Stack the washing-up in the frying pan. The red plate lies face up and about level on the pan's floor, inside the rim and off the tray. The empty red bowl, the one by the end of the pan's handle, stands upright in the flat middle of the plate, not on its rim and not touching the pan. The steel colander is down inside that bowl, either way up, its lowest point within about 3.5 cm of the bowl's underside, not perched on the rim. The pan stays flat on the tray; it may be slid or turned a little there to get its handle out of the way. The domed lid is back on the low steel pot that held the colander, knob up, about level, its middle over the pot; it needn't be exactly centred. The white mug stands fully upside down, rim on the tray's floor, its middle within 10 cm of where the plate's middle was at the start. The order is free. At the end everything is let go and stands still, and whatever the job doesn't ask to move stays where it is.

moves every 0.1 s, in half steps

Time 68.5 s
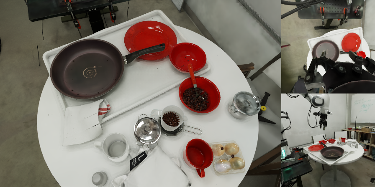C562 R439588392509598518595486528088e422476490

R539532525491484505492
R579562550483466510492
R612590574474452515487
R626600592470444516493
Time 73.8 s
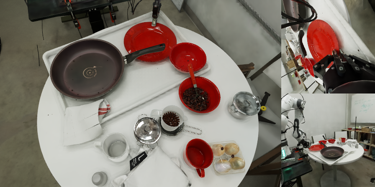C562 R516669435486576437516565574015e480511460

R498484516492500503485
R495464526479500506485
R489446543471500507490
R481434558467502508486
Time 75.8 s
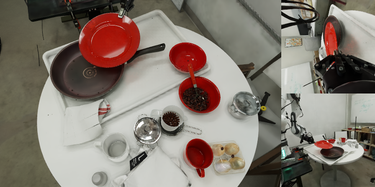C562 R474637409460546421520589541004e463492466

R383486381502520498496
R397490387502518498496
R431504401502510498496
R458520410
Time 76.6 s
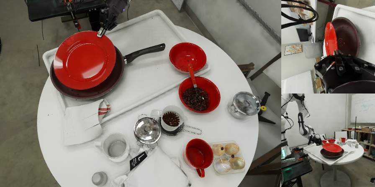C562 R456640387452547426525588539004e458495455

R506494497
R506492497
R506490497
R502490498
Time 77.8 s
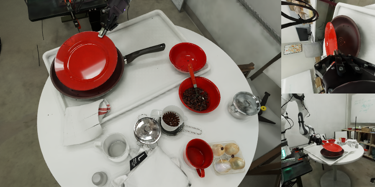C562 R458639386453547425525588540004e458495456

R497500506
hold
hold
hold
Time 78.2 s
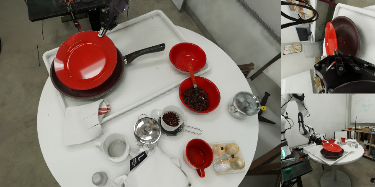C562 R457639387453547425525588540004e458495456

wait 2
R498522502
R498546504
R495568505
R498588504
R500592498
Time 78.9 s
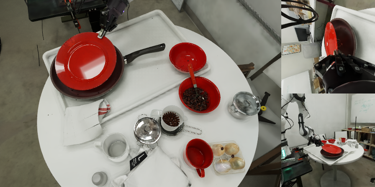C562 R456645389453549426524587542004e460498454

R503588492
R505576489494502499496
R506564485492502499496
R506546485492500499496
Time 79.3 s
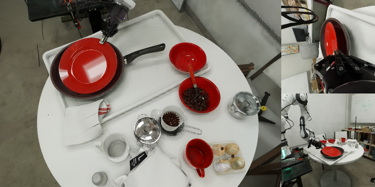C562 R456653390452550427525587543004e464504449

R504532484492500499496
R504522486492500499496
R502516486492500499496
R500512486492500499514
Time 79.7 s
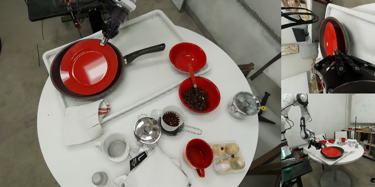C562 R456655389452549427525587542005e465506448

R500510486492500499500
R497510490494500499507
R499512492
R499512494496500500494
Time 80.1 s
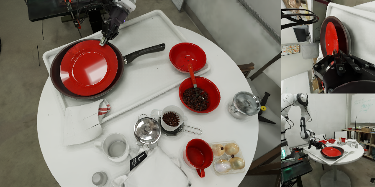C562 R456654388452548426525588541012e465506448

R499512494
R499514494
R498514496
R500514496
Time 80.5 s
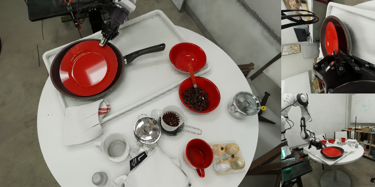C562 R456654388452547426525588540012e465506448

R500512498
R500508498
hold
hold
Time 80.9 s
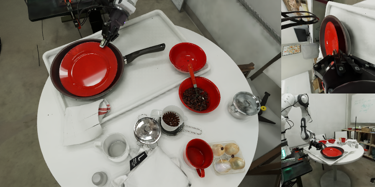C562 R456656387452547426525588539012e466508447

hold
R500496500
R500496502
R500496502
R500496502
R500496502
R500496502
R500496502
R500496502
R500496502
R500496502
R500496502
R500496502
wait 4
R505492511
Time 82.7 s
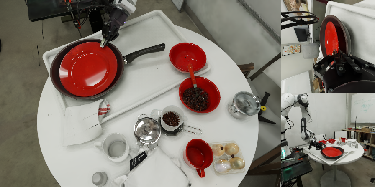C562 R456656387452547425525588539012e466508447

R512486520
R518476530
R521466539
R526444548
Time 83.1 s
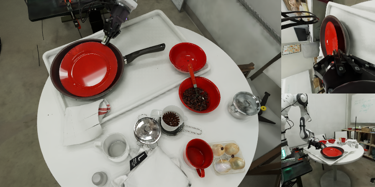C562 R458654390454547425525588540012e466506449

R530424552
R555418549510496501500
R577418544518490498500
R615440528533480494505
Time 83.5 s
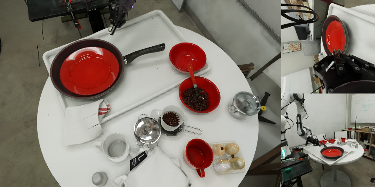C562 R468643396457550425525587543013e463497458

R645462518548472490505
R664478506556468489508
R676488497558466487500
R683496490558464487506
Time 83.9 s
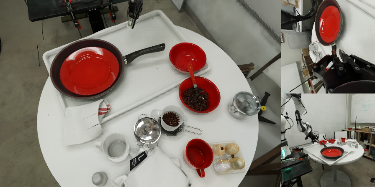C562 R488638399470566431522575563021e457490464

R687502488560462485500
R691506489560462485506
R695510487560462485500
R691524487554464484506
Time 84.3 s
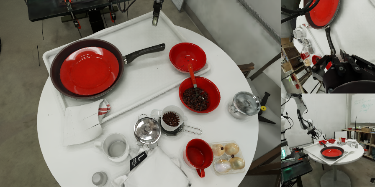C562 R516634399488586451511550586029e455491461

R687538488550466484500
R666560490540474487500
R650576492533482490500
R634590494523490493500
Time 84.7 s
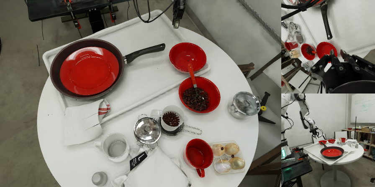C562 R537638399497594465501535594032e460498454

R622600495517494494500
R588582492511498495500
R559560491508500497500
R536538486
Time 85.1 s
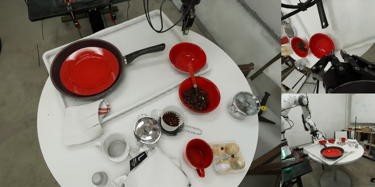C562 R547646401500595469500531595032e466507448

R522520483
R516514482
R514514486
R511516489
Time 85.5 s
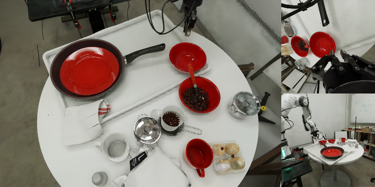C562 R549647399500595469500531595032e467508447

R507516493
R504512497
R500506498
hold
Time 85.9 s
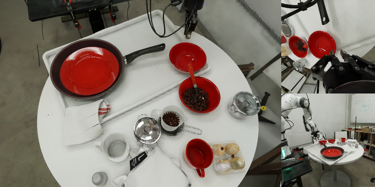C562 R550650398500596471500529596032e468511445

R498494502
R498494502
R498494502
R498494502
R496494502
R496494502
R496494502
R498494502
R498494504
R496496503
R496498503
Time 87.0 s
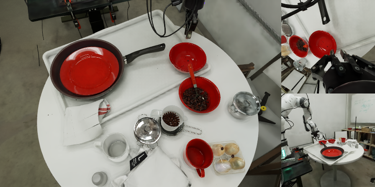C562 R550649398500595470501530595032e468511446

R496500503
R496500503
R496500503
hold
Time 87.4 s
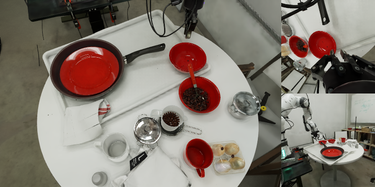C562 R550649398500596470500530596032e468510446

hold
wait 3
R503522492
R502544486
R502562480
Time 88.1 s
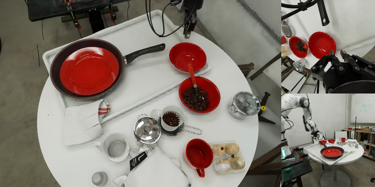C562 R549650398499596471501529596032e468511445

R505576476
R515578474
R524576471497496496500
R529560473495496495500
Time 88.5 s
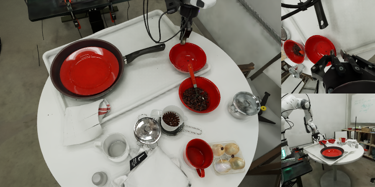C562 R546658397497596473501527596032e469515443

R529544477495496495500
R530530482495496495500
R528520483495496493500
R524518483495496495500
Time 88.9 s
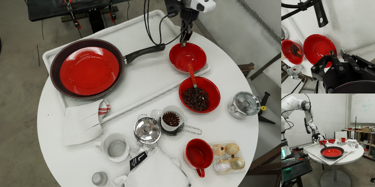C562 R547660396497596473501527596032e470517442

R522518485495496495500
R520520488497498496468
R515516494497500496468
R508510497498502498472
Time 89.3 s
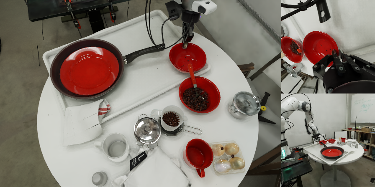C562 R550662395499596471499529596014e472520442

R504504498498502498481
R500496498500502500491
R498496500
R498496502
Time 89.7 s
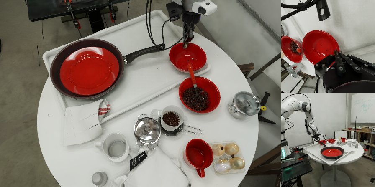C562 R550663394500595470500530595004e472521442

R496496502
R496496502
R496496502
R496496502
R496496502
R496496502
R496496502
R493486511508500499496
R487474521516500498496
R488464533518500498496
R485456539518498502496
R485448542511496507496
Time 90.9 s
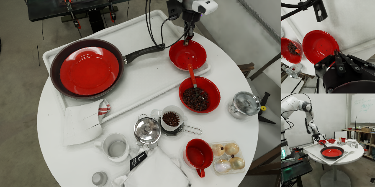C562 R551660397502597477503523597004e469519440

R486444549505494513496
R478432550496494516496
R470422549490494519496
R441408539488496515496
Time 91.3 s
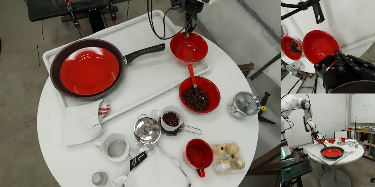C562 R550653402498597476500524597004e467512444

R416398530487498510496
R381394518490500501496
R356394507493502493496
R334416486495522491496
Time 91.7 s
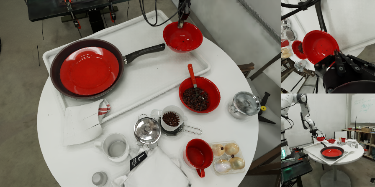C562 R538640403497596472500528596004e460500451

R320440470495542493496
R319462460497562496496
R330474459498572496496
R338480456500576496496
